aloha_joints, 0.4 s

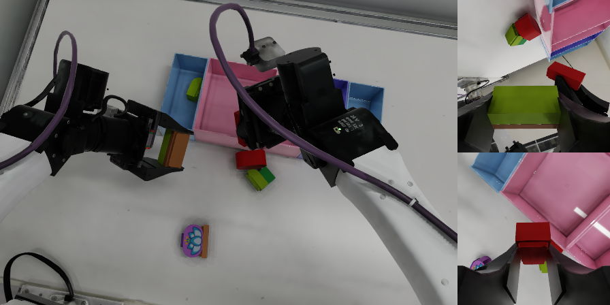R joints 33 115 99 -35 -17 6, 391 18 155, 34 57 -75, 61 -74 -29, 31. L joints -7 93 64 -39 35 -89, 331 133 152, 22 -62 -76, 92 -13 37, 63. Camera 187 21 746, 25 4 -97, 17 -99 0
[-0.130, 1.626, 1.124, -0.688, 0.619, -1.558, 0.72, 0.577, 2.008, 1.720, -0.605, -0.295, 0.102, 0.35]

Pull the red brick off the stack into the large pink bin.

[-0.132, 1.614, 1.094, -0.705, 0.628, -1.541, 0.25, 0.587, 2.284, 1.999, -0.410, -0.070, -0.539, 0.00]
